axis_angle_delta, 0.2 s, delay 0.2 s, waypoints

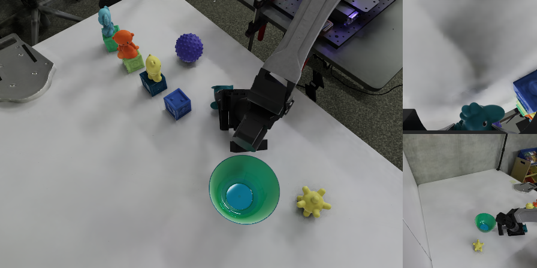R 439 -10 46, 2 -63 -78, 83 -42 36, 46. Camera 756 258 627, -29 -34 -89, -75 66 -1

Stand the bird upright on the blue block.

position: 1.0 0.0 2.6; rotation: 0.19 -0.98 0.00 2.8; gripper: 4.1
